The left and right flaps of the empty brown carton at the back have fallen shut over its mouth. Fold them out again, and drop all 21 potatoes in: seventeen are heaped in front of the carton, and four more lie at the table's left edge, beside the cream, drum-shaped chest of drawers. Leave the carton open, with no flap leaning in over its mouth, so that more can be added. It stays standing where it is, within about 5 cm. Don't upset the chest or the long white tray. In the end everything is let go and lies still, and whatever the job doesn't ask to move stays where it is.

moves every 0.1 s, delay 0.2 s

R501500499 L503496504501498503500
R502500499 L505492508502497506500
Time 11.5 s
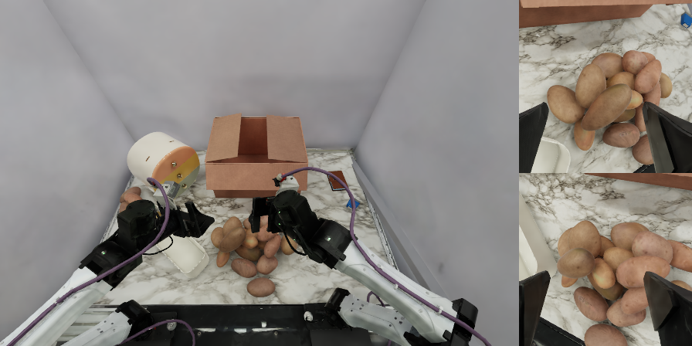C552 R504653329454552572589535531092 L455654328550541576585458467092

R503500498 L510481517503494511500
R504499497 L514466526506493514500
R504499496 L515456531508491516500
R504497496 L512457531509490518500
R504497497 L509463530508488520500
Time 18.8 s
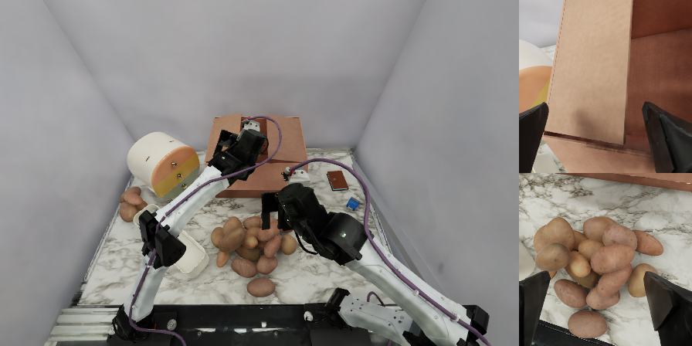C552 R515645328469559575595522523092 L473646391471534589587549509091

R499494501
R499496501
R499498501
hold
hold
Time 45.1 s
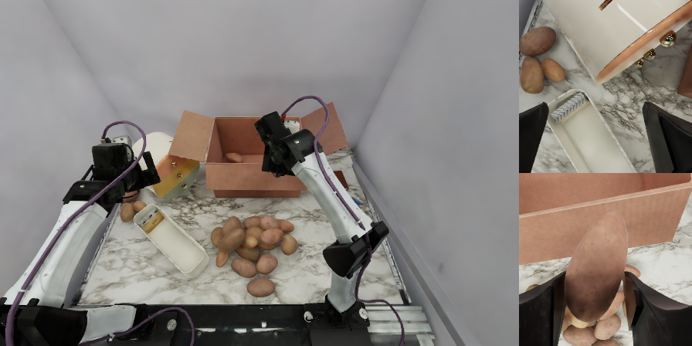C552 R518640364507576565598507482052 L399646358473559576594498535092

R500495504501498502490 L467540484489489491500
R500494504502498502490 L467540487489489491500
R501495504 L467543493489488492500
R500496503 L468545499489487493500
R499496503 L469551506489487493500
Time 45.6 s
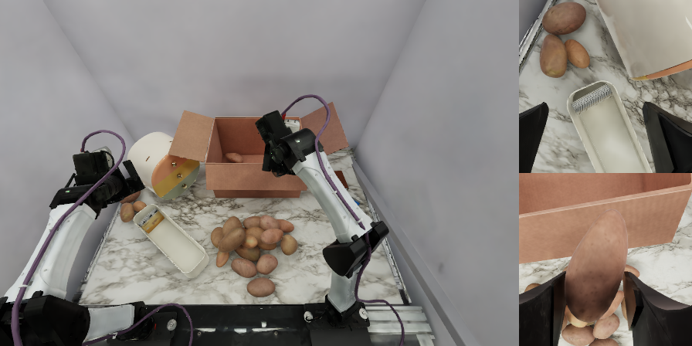C552 R518640364506576565598507484052 L385655353467566567587493549092

R498496502 L469552510489487494500
R499496501 L469549511491487496500
R500497500 L470546510492487497500
R500498499 L473537508494489499500
R501498498 L475531505494490500500
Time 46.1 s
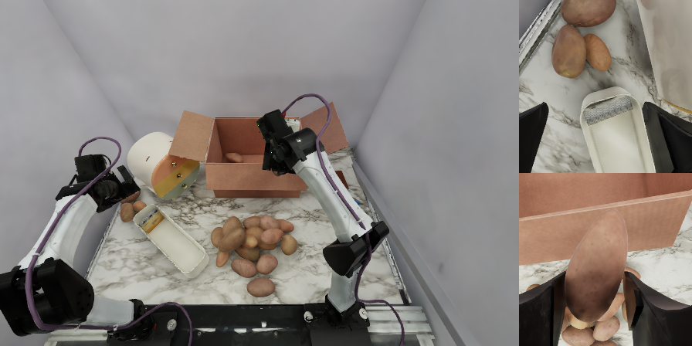C552 R518639365504575566599508485052 L375670355464575556579493561092

R501499498 L479527503494491501500
R501499498 L481525502494492501500
R501499498 L482524501494493502500
R501499498 L481523501494493502500
R501499498 L480522500494493502500
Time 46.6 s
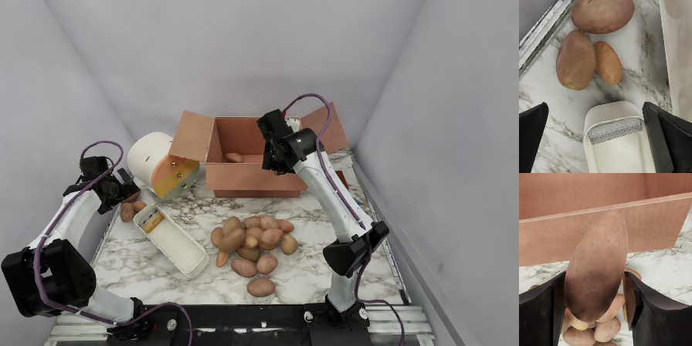C552 R517639366504575566599508485052 L369677358460577550575495566092

R501500498 L481524500494493502500
L484520499495494502500
L485518499495494502500
L485518498495494502500
L485520498494494501500
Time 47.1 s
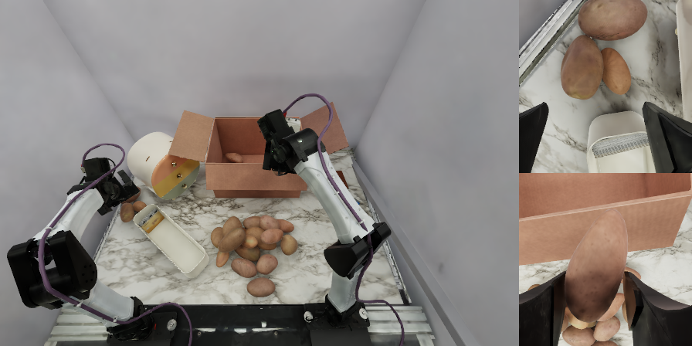C552 R518639365504575566599508485052 L366682359458577547573498569092

L485522497493494501500
L485522497493494501500
L485520498494495502500
L486516498495495502500
L487512498496495502500
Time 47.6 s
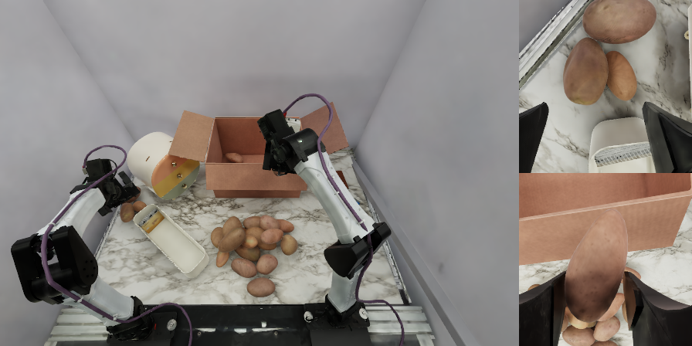C552 R518639365504575566599508485052 L365685359456578545571500570092

L488511497496496501500
L489512496496496501500
L489512496496496501500
L490512496495496501500
L492511496495497500500
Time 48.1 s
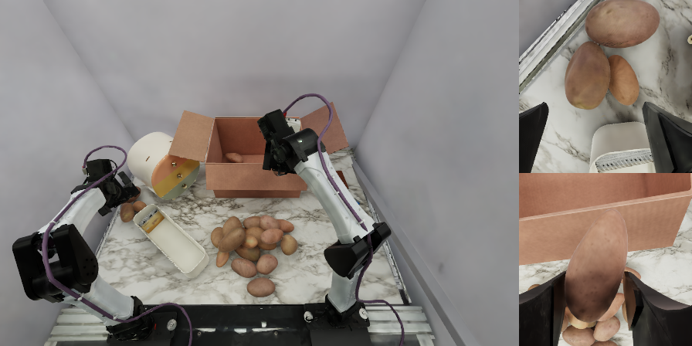C552 R518639365504575566599508485052 L363686360455577544570501571092

L495507497497498500500
L498500499
L500496499
L501496500
L501497499
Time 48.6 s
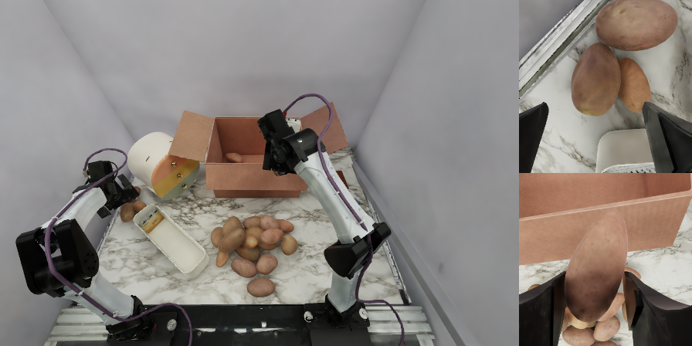C552 R518639365504575566599508485052 L361690359453579540568504573092

L502499498
L502500498
hold
hold
hold
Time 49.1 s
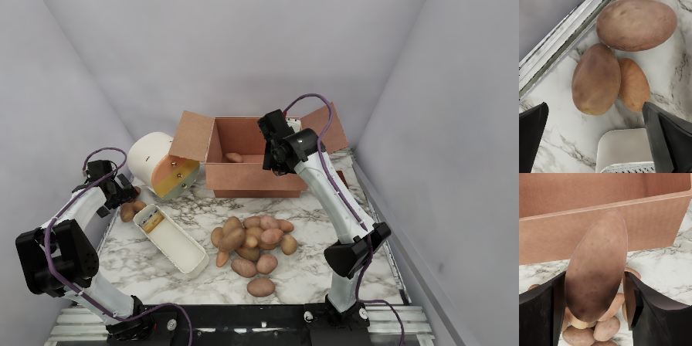C552 R518639365504575566599508485052 L361689359453579540568504573092

hold
R500497511501499499490 L499499500503500501493
R500495521503498498490 L498499499506499502493
R499490534507497498490 L496500497512499503495
R499488542510496498490 L494499496517498505500
R498489547512494497490 L491496497522498507500
R496489550514492497490 L490491502526499508500
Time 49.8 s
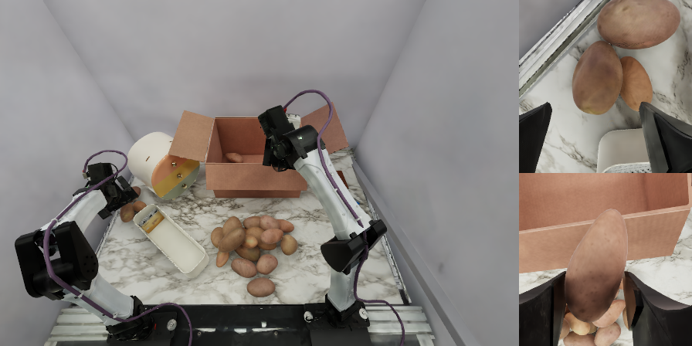C552 R518637370504573568599508485052 L361691357452577541568503574085

R496490552515491497490 L490490506527499509500
R498492554515491497490 L490489508527500509500
R499499554514492498490 L491492513525501508500
R498508552512492498490 L491494515523501507500
R495520547509492499490 L491501523519502506500
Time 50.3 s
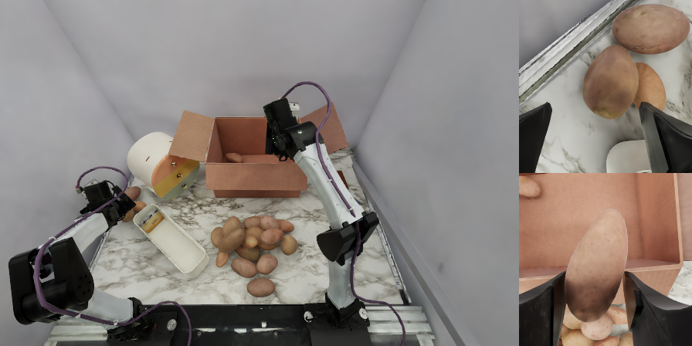C552 R520636385504563577599505491052 L359693352445563554565492576085

R493528544507492500490 L491509528515502504500
R492531540506493501490 L491518529510502502500
R492529537506493502490 L493525525506502501500
R492521531506494502490 L495520522505502501500
R492515526506494503490 L495511522506502501500
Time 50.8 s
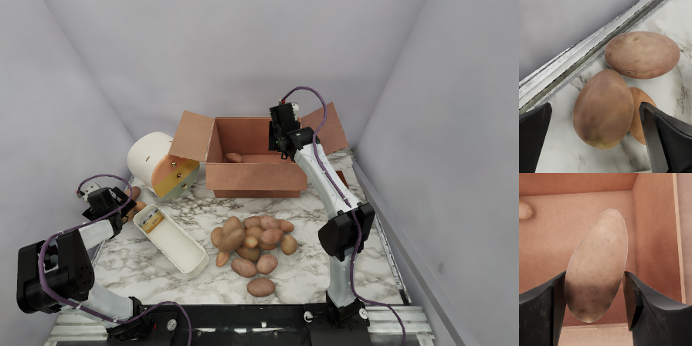C552 R523645397503559581600503494052 L355697358441552562565485575085

R490504516505495503540 L495503521507502502500
R488497508503496503540 L496500519507502502500
R486488495501499504538 L498500515506502502500
R485483484498500504505 L499501512505502501500
R485477473496503504500 L499501511505502501460
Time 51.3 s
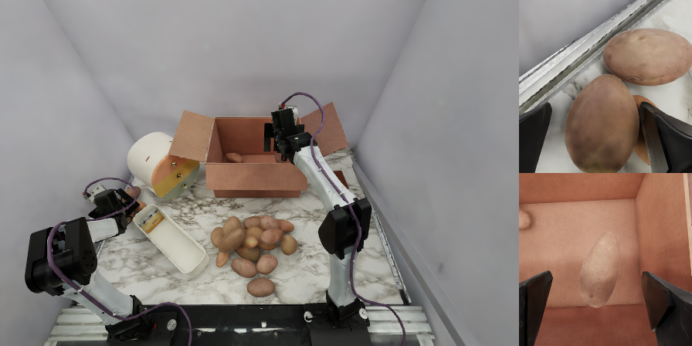C552 R523650402502556583600504496089 L354704361441552562565484574085

R484472464494504504500 L500502510504502501460
R484476457493505505500 L500501509504502501460
R487481452491505505500 L501501506502502501460
R488491450490505506500 L501491506503502501460
R487493448490505507500 L502480506504503502460
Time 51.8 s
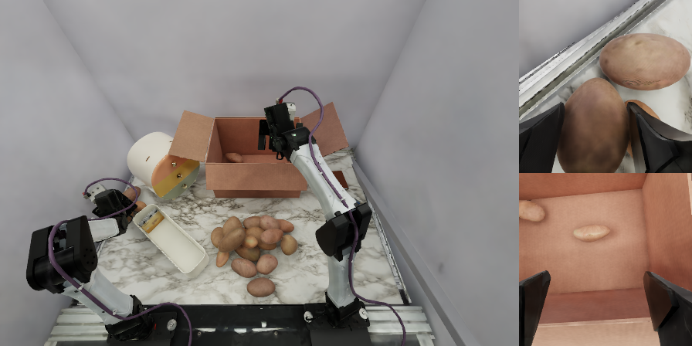C552 R518642394502559581599508492092 L354704362441550563565483574060

R485495449492504509500 L501468510506503503490
R483500450492503511500 L500456514509504504490
R484509455492503510500 L499442519512505505490
R483514461492502510500 L498430523514506507490
R483517468492501509500 L499428523514507507490
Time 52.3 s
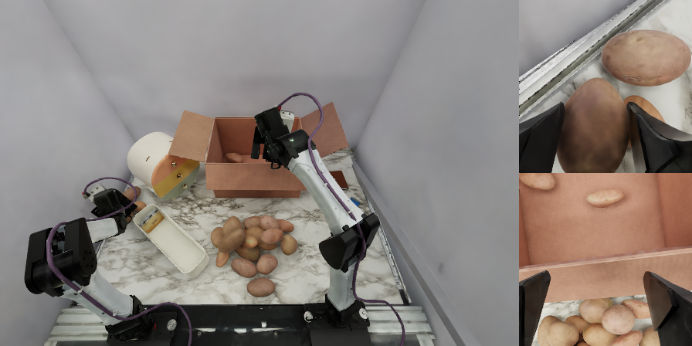C552 R512640377500566575598515486092 L354702361442552563565483574060

R483517471492501509500 L504429518511508506490
R481514472493501510500 L509433513508509505490
R480513471493500510500 L513435509505510505490
R482508477495499509500 L512448508504509504490
R482508478495500509500 L516450507504509504490
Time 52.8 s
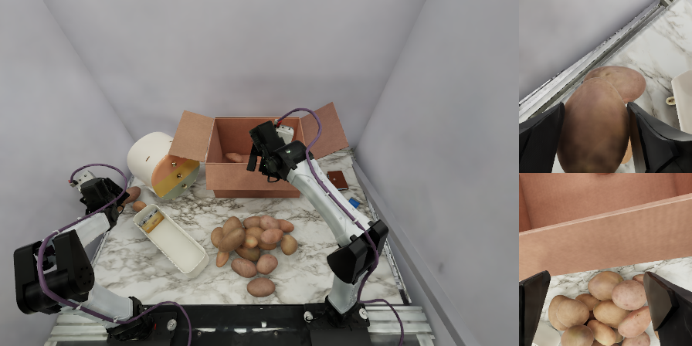C552 R509647367499572570596521481092 L354683365442544569568479571060

R482510478494501510500 L522451507504510504490
R481514474493501510500 L528447508504511504490
R482510478494500509500 L523449509506510504490
R482510478494501509500 L523445509508509504490
R481511477493502509500 L525446507508509504490
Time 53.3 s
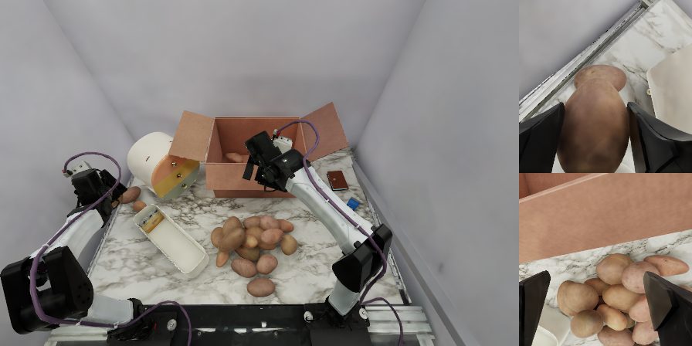C552 R505651359496575566594526476092 L359670365446545571572480566060

R481515473492502509500 L529447506507509503490
R478519468490504510500 L533443505508509503490
R478521465489506511500 L534440504509509503490
R481516471491505510500 L526450503509507503490
R483516472491506509500 L526452503509506502490
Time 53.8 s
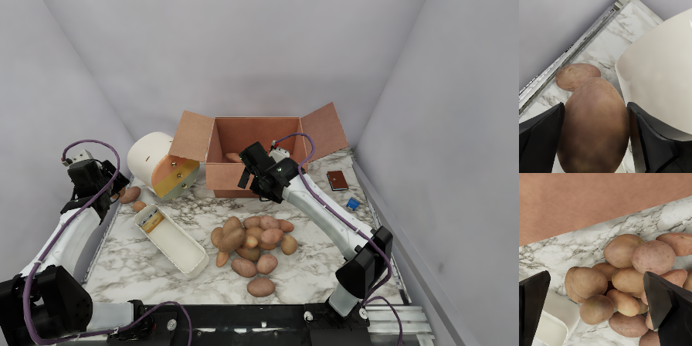C552 R500656352493579562590531470092 L369657365452543577578479560060

R484515473491508509500 L528454502508506502490
R484516472490508508500 L530453503507506502490
R485517470489510507500 L534447504508507502490
R488518470489512506500 L534445504509507502490
R493518472489511505500 L529451503508506502490
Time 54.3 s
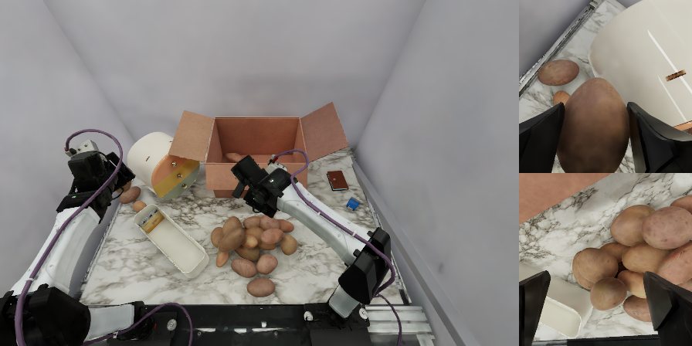C552 R495662344492582557584536460092 L380647365459542581583479553060

R495520472489512503500 L531454503507506502490
R496519473489513502500 L533456504505506503490
R495517473490511501500 L536457507504507503490
R495519473491509500500 L538459511503508504490
R497520475491507499500 L538471514499509505490
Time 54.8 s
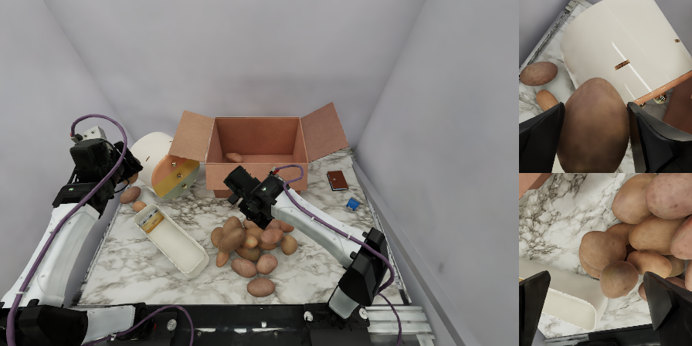C552 R491666337493585552574539446092 L393634365466540585587480544060

R498520477492505498500 L539484515495509506490
R498518479493504498500 L537494514493509507490
R497518480493503497500 L533498512493508507490
R497518480493502497500 L524498510495506507490
R496518480493502497500 L518496509497505506490
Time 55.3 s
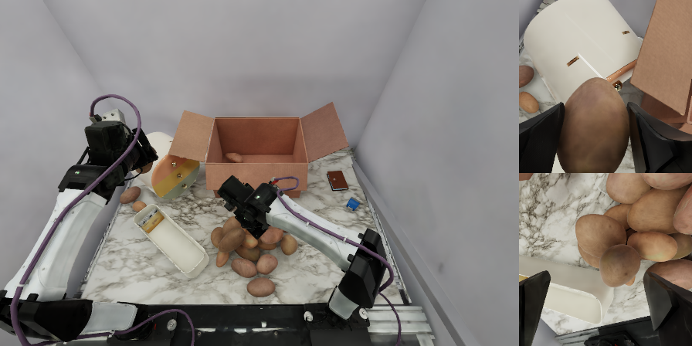C552 R488669331494587549569539439092 L409626369475543587593485534060

R497520480492501497500 L514494510499504505490
R497521479492501497500 L514493510500504505490
R497521479492501496500 L515492512501505505490
R496521478492501497500 L516493512501505505490
R497518481493500497500 L512492511502504504490
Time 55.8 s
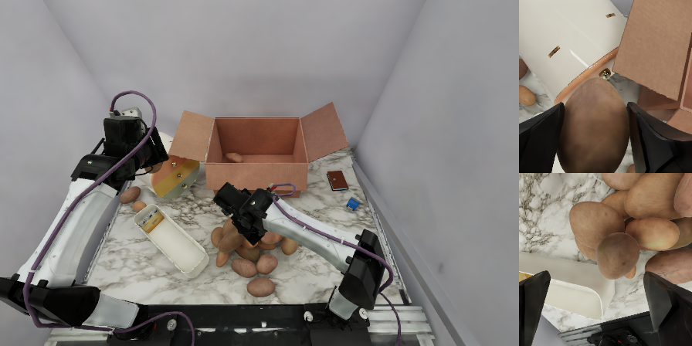C552 R485671327494588547566539436092 L416628370478549584595491530060

R500518485493500496500 L511492511503504503490
R501516489494499496500 L510492511503503503490
R501514490494499496500 L510491512503503503490
R501514490494499496500 L512491513503504503490
R501514490494499496500 L512493512503504503490
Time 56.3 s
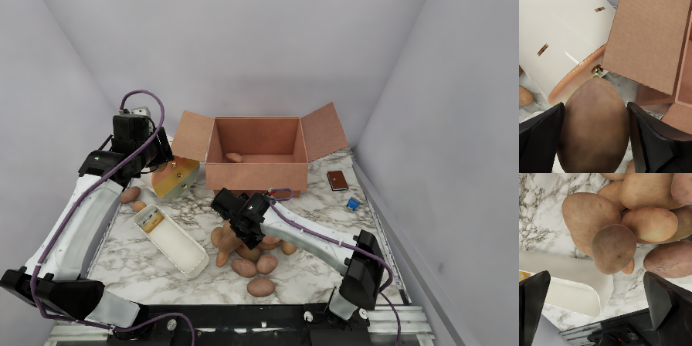C552 R484672325494588546565539435092 L420628371480551583596494526060

R501514490494499496500 L512494511503504503490
R502511491495499497500 L510493511504504503490
R503506493497499498500 L508491510504503503490
R503502496 L505490510505502502490
R501499499 L504489510505502502490
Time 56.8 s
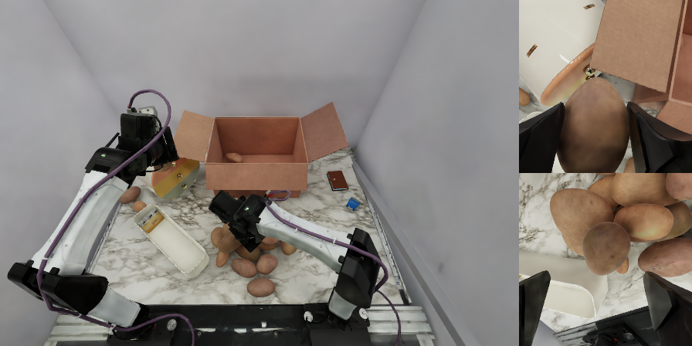C552 R484676323496590542566534434092 L423629372482553583597496524060

R500498500 L504489510505502502490
R500498501 L504489510505502502490
R500498501 L504490509505501501490
R500498501 L503492507504501501490
R500498501 L501493506504500500490
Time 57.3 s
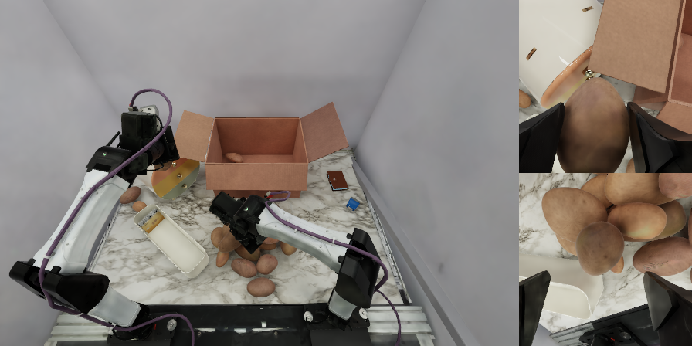C552 R485676322497591541567533433092 L423629373482552583597497522060

R500498501 L500494504503500500490
R500498501 L500496503
L500498501
hold
hold
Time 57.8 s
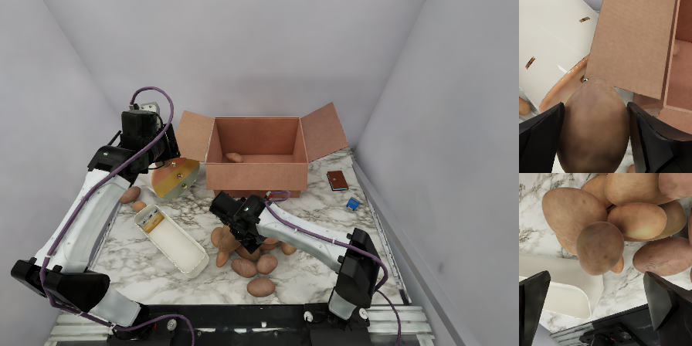C552 R485676322497591541567533433092 L424627375482549585598497522060

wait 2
R496507502500500500496 L506494508502499502490
R492517504 L512488516504499504490
R487528505 L520480524508499504490
R482538506 L523479526509499503490
R480542506 L526484526508498502490
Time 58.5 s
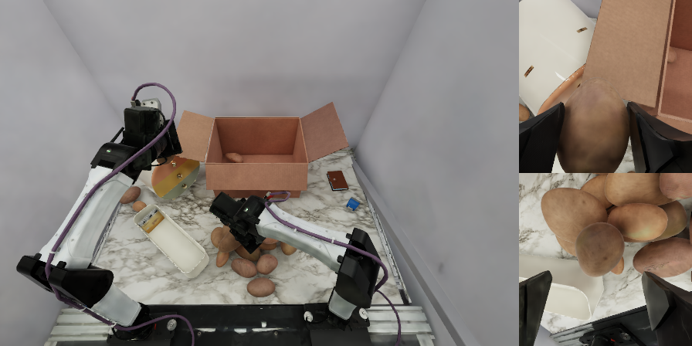C552 R484678322496591541567533433089 L426624378481546587598498522060

R479541505 L528489526507498502490
R482533505 L532494524507498501490
R483527505 L535499521506499500490
R487522505 L535497517509501498490
R489519504 L534491514513503495490
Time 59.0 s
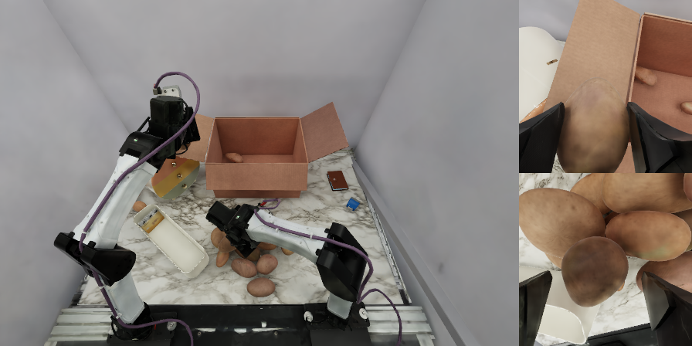C552 R480690323497591540568532434088 L439619389481536591598499521060

R493516503 L533491515513506495490
R495514502 L534496519512508497490
R497513501500502499460 L535501522509510500490
R498512501500502499460 L538510527506512503490
R498510501500502499460 L541524530502514506490
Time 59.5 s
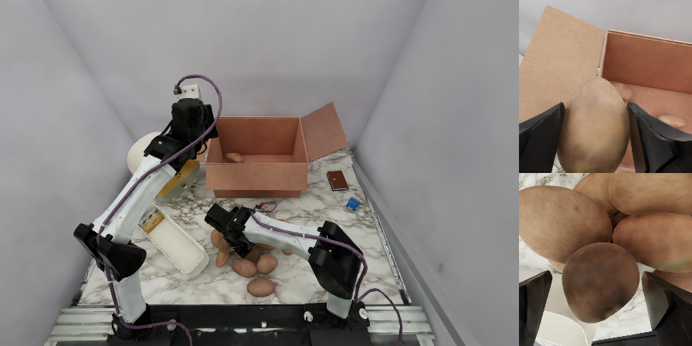C552 R477694324495591541567534434082 L453618395487525596599493515060

R498508502500501499460 L541527529500516506490
R499498503501501499460 L538525524501516504490
R499488504502501500460 L535520520502516502490
R496476507504501501490 L530518516503514500490
R494465510507501501490 L528521514503514498490
